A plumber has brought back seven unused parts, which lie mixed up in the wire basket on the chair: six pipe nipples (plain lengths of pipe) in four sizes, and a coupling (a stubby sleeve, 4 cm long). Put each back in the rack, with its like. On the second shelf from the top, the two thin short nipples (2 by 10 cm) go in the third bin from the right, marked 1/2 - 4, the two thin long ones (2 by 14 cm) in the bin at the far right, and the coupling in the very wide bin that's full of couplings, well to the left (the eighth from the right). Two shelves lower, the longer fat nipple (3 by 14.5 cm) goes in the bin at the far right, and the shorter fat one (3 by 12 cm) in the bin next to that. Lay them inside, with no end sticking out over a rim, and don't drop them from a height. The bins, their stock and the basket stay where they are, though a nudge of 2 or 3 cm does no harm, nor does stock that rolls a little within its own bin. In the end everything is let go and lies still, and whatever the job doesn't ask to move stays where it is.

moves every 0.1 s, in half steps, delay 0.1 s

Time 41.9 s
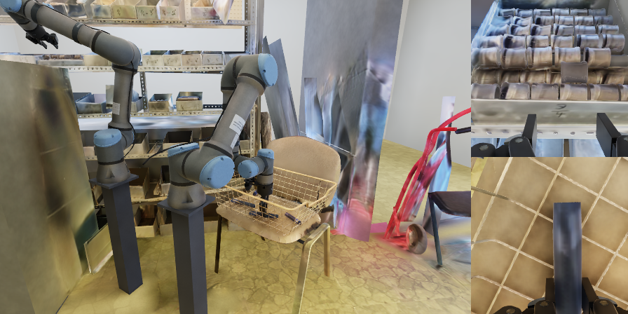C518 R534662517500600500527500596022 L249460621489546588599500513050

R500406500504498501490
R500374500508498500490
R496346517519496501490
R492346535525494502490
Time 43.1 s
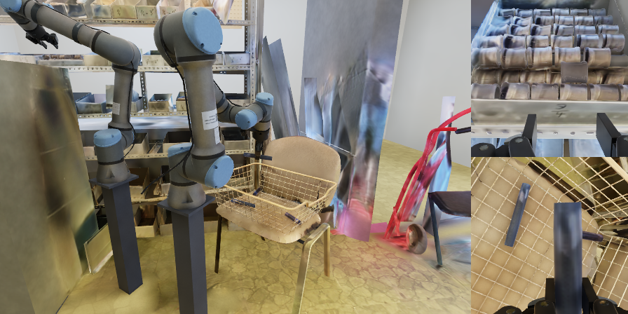C518 R527593545496591540519461590022 L249460621489546588599500513050

R475364595531494500490
R475364595531494500490
R475364595531494498490
R475362595532494498490
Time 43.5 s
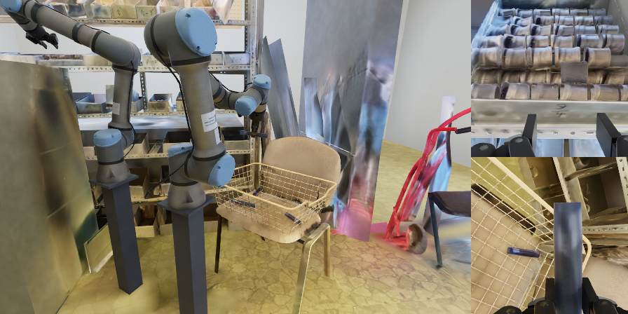C518 R522568562494582558515444581022 L249460621489546588599500513050

R475362595532494498490
R474362593532494498490
R475362595532494496490
R475362595530494496490
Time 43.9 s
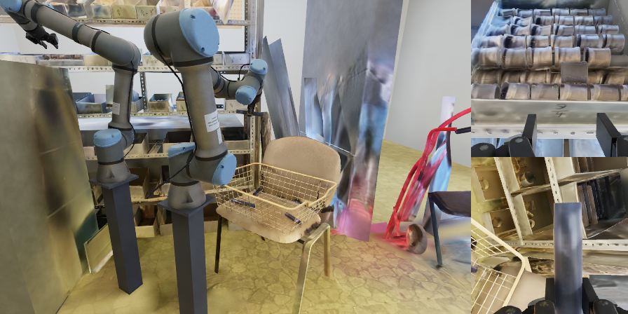C518 R518543579493568573511428569022 L249460621489546588599500513050

R475364595531496498490
R474362593531496498490
R472362594532496498490
R475362595532496496490
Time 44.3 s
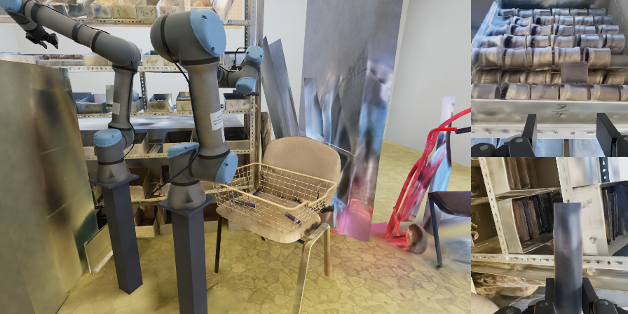C518 R513514599492551586508414551022 L249460621489546588599500513050

R475364595532496496490
R476364593532496496490
R474364593532496496490
R474366593532498496490
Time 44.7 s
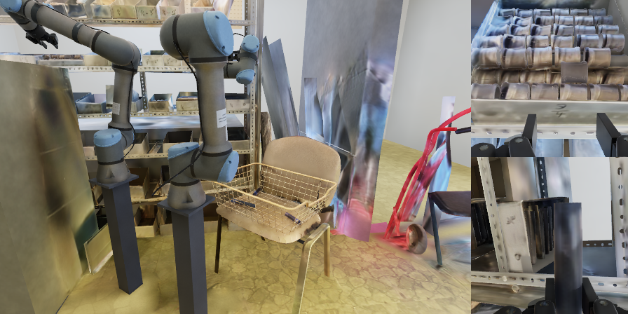C518 R509493614491535593505407535022 L249460621489546588599500513050

R474366600532498496490
R477370603532498496490
R479386611532498496490
R480404617532500496490
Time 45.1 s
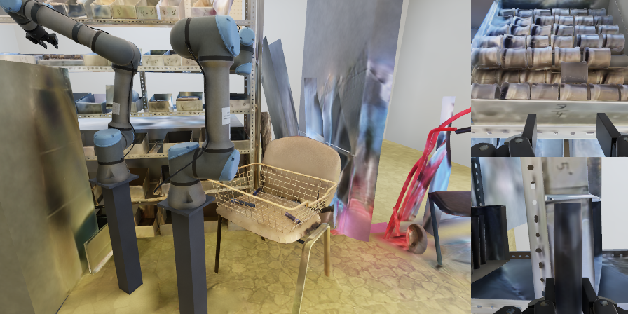C518 R504468632490515598502401515022 L249460621489546588599500513050

R486444599524500498490
R491474577518500497490
R497498538508500498490
R498498517
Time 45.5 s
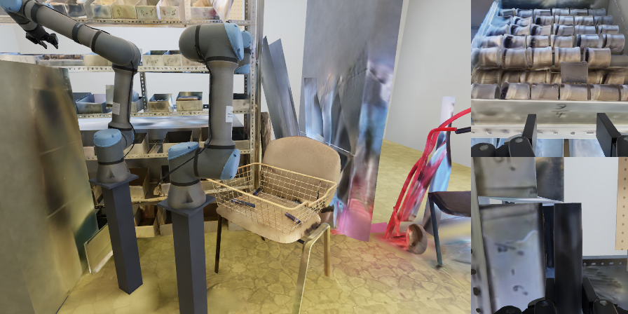C518 R502459648490501600500400501022 L249460621489546588599500513050

hold
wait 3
R497492519504500501490
R495484536509500502490
R494476559509500502490
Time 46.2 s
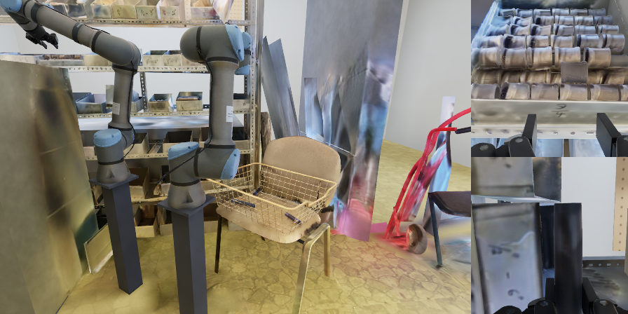C518 R502457652490498600500400498022 L249460621489546588599500513050

R496474567506500500490
R496474573500500500490
R498476573494500500490
R499480570481500499490
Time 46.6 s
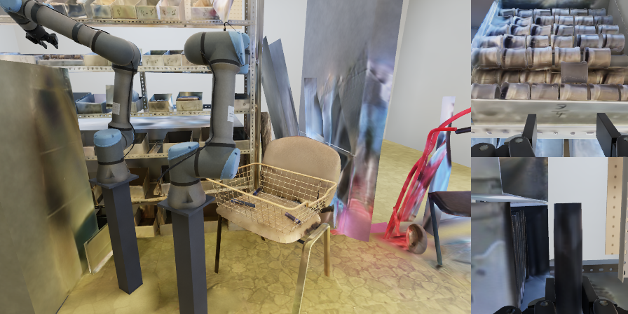C518 R501453663491496599500400496022 L249460621489546588599500513050

R503484569472500497490
R503494559466500496490
R505502550466500496490
R504514538464500497490
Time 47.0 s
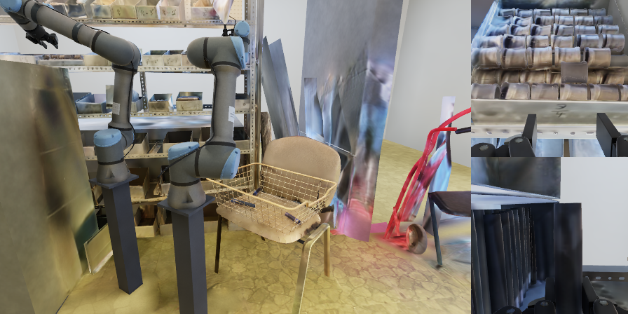C518 R502450676491516598499401516022 L249460621489546588599500513050

R504520532464500497490
R504528526464500497490
R504530524464500497490
R505534521468500498490
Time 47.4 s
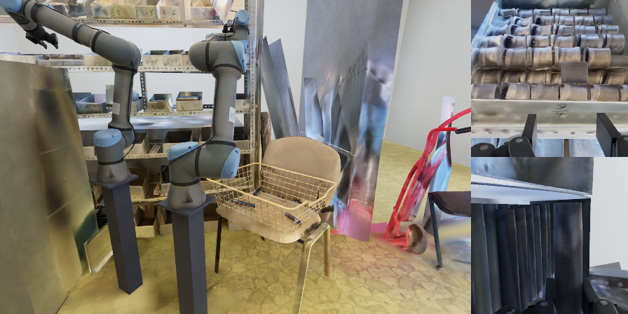C518 R503453680491535593497406535022 L249460621489546588599500513050

R504532517472498497490
R503522512485498498514
R500506506494500500508
R500498502500500500508
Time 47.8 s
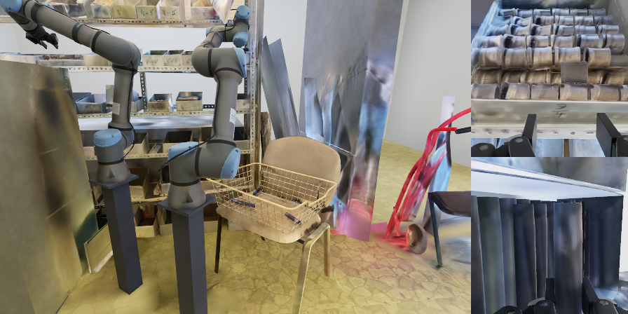C518 R503458683491549587495413549024 L249460621489546588599500513050

R500496500
hold
hold
hold
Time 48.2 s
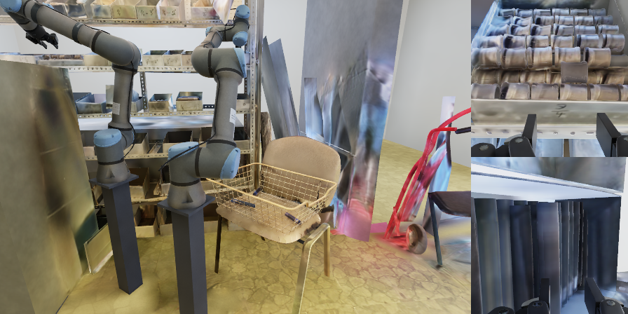C518 R503457683491549587495413548030 L249460621489546588599500513050

hold
hold
hold
hold
